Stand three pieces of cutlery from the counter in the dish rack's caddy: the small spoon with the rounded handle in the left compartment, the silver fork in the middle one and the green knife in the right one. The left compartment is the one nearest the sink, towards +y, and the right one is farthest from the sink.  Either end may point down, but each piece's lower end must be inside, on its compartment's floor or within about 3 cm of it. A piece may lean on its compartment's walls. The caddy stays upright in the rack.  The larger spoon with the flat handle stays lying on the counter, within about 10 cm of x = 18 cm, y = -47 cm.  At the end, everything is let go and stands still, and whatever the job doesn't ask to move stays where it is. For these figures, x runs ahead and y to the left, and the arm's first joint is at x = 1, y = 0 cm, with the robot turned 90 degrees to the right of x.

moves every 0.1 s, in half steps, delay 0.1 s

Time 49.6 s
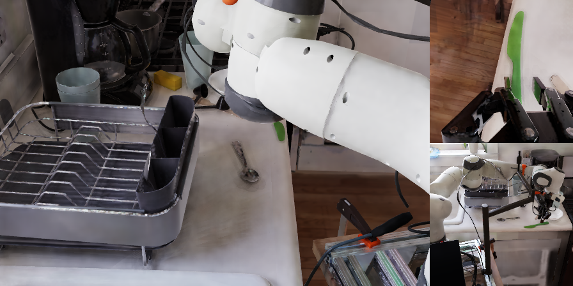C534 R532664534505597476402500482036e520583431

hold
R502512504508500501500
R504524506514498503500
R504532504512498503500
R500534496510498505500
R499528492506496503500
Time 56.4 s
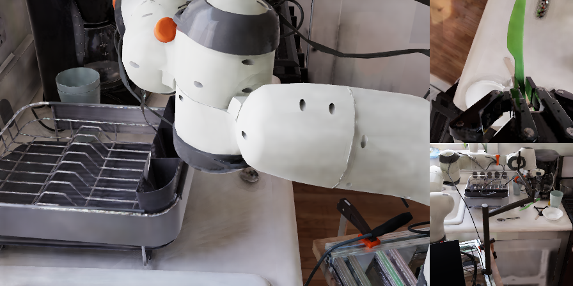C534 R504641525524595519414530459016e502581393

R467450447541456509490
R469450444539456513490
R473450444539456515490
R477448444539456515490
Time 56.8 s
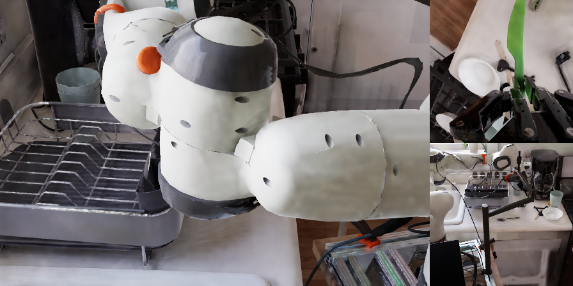C534 R496634518514590541422536448016e501580372

R483448443540456517490
R487446443540456519490e534464379
R493446442538458521490e541456390
R497448440536458523490
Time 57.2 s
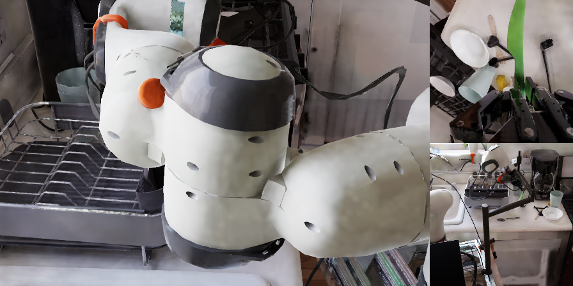C534 R489627511495580559431540440016e504579355

R499450440532458525490
R503450440530458528490
R509448439528460528490
R511448441527460530490
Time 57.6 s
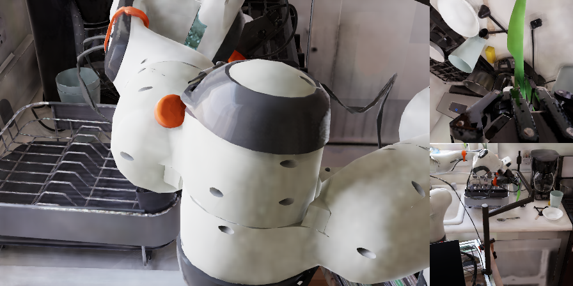C534 R484619503471568567439540432016e508576343

R515448441525462532490
R515450439521460534490
R519452438519460535490
R521452438517460537490
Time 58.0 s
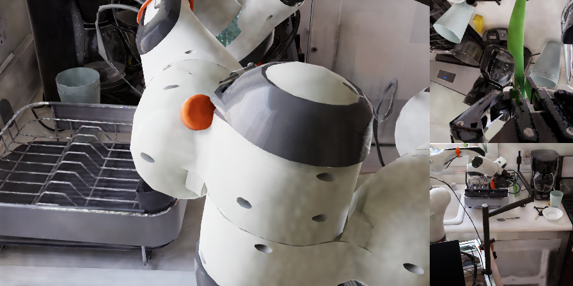C534 R482612495446554565447538424016e513573336

R525452440513462537490
R527454440511462539490
R529454443507462540490
R531456445506462542490
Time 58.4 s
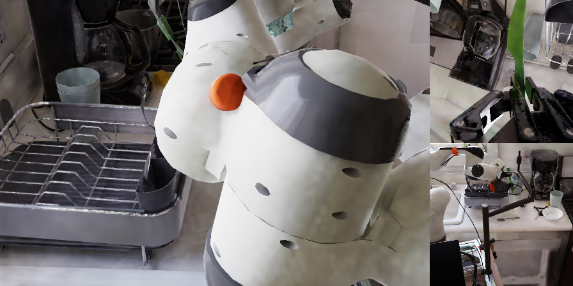C534 R482604486425541552458532415016e516567335

R532458447502464542490
R534458455498464544490
R535462463494466545490
R538464469492466545490
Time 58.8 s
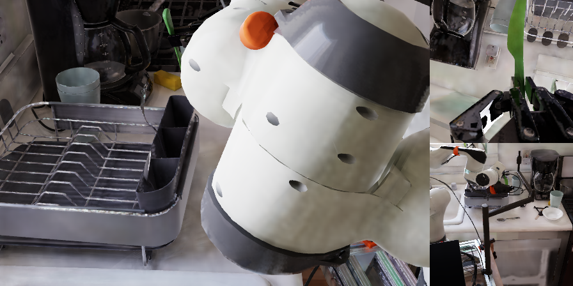C534 R483598477409526533472521406016e517558341

R538474473487466541490
R534480475485468541490
R529498484485474537490
R517514493487478533490
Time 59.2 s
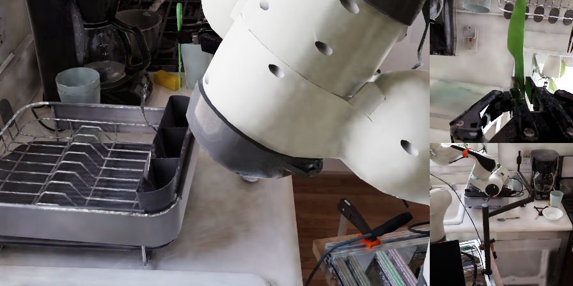C534 R487595471402512514487507401016e517547355

R506534499492486523490
R500542504499494514490
R498548504503498510490
R498552502504500506490
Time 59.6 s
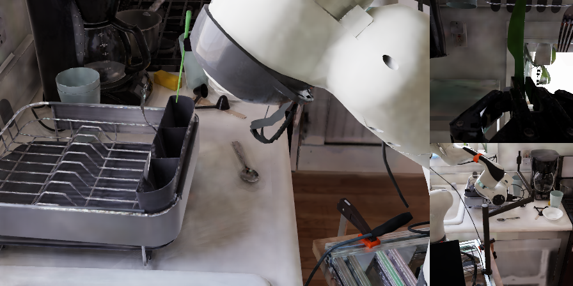C534 R487600471400504507493501400016e518541369

R500568502506502503490
R502580504506504503490
R504586506506504505490
R505580508506504505490
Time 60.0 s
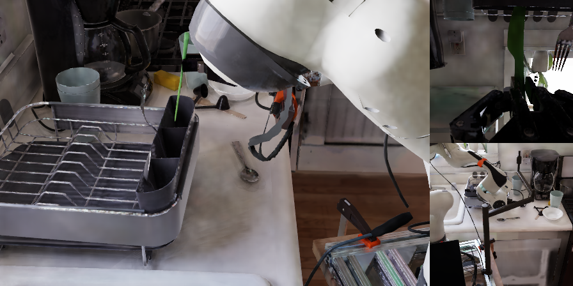C534 R487611470400505505495500400016e517541375

R505566510507506507490
R505552512506506505490
R503542510508506505490
R503536508508506505490
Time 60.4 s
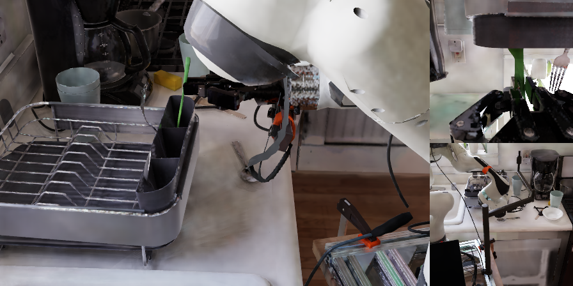C534 R487620471400504505495500400016e516543383

R505532508508506503490
R507524507508506503490
R507522507508506501490
R506524505508506501490
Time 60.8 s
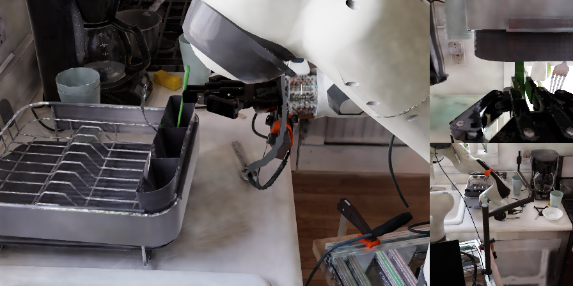C534 R486623471400503505495500400016e515544386

R506528505508506501490
R506530505508506501490
R508528505508506501490
R508524505508506501490
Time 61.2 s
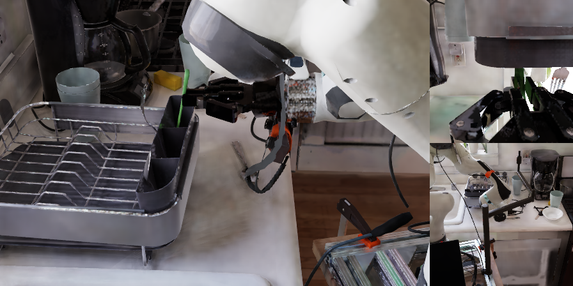C534 R486625471400503505495500400016e515545387

R508518505508506499490
R508516505508506499490
R508516505508506499490
R508516505508506499490
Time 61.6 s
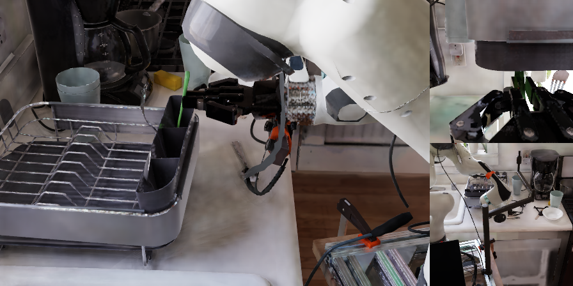C534 R486625471400502505495501400016e515545389

R508514503506506499490
R508512501
R506506499
R504502500
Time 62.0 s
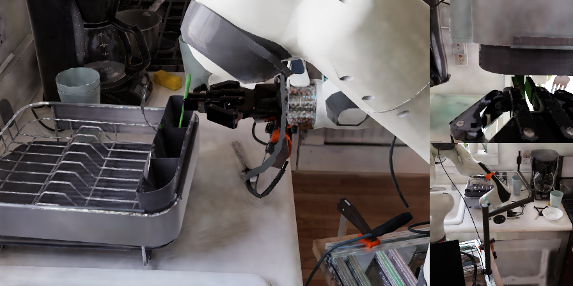C534 R487627472400502508493503400016e514546389

hold
hold
hold
hold
R500498498500500500523
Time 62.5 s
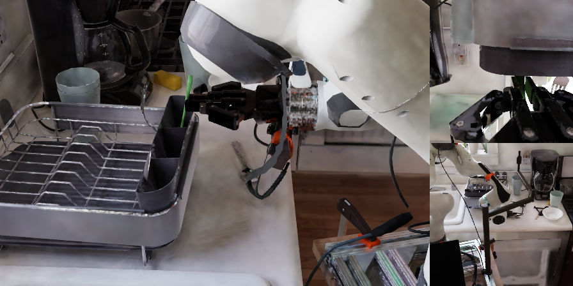C534 R487628472400502508492503400016e514546389

R502498498500500500523
R504496498500500500523
R506496498500500500514
R518488496500500500505
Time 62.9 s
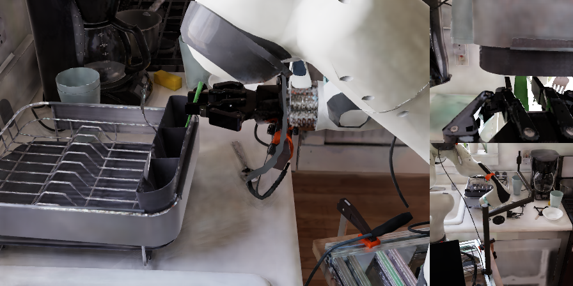C534 R488628471400502508492503400039e514546389

R530482497
R550462494
R565446488
R573430486498496500524
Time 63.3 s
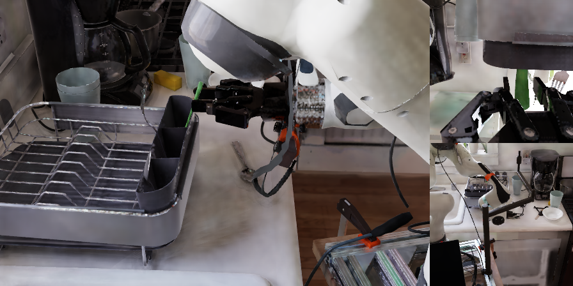C534 R493624472400502510490504401039e515545389

R571420484498496498524
R557422483496496498540
R544424480496494498536
R522450480494494499526
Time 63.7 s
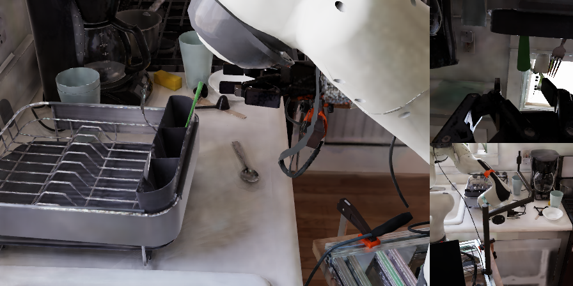C534 R504613472401501511489506401070e517542389

R508472481494494497517
R498490482494494497507
R496496482494492497500
R497496484494494497500
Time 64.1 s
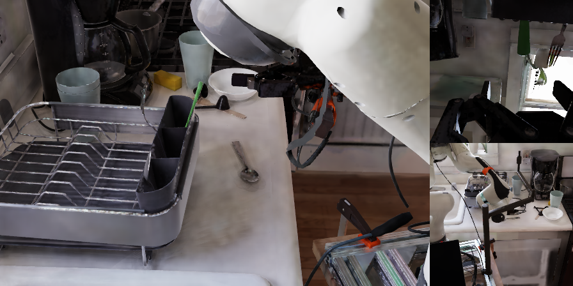C534 R505610472401501511489506401087e518541387

R497496486494494497500
R497496488494496497500
R497498492
R499498494
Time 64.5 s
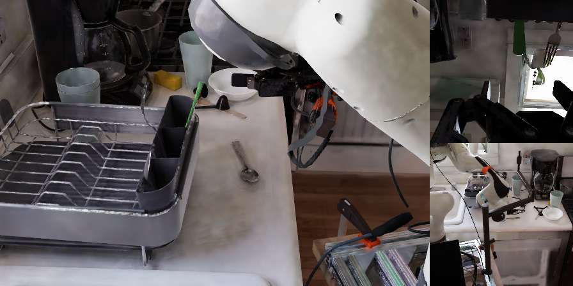C534 R505609470400502508492503400087e517542386

hold
hold
hold
hold
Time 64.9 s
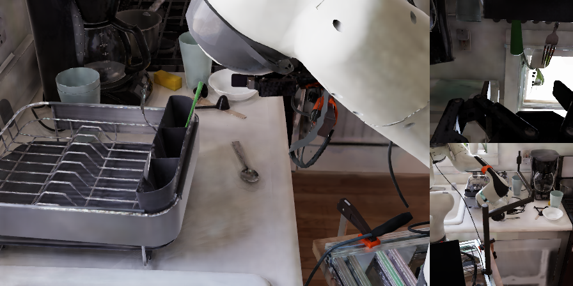C534 R505610470400503508492503400087e516543385

hold
hold
hold
hold
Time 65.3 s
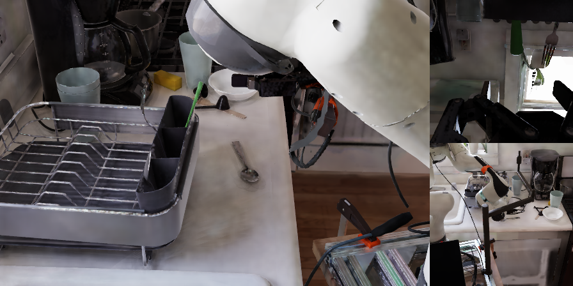C534 R505610470400503508492503400087e516543385

hold
hold
hold
hold
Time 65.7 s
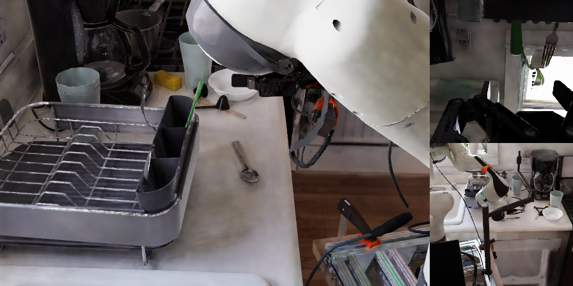C534 R505610470400503508492503400087e516543385

hold
hold
hold
hold
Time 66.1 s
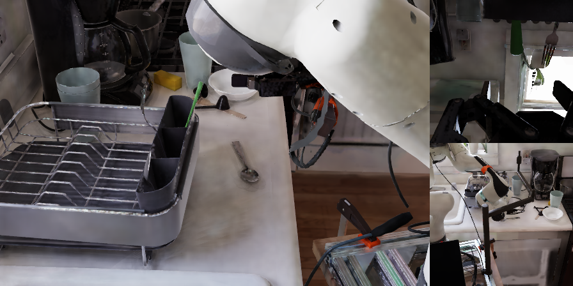C534 R505610470400503508492503400087e516543385

done
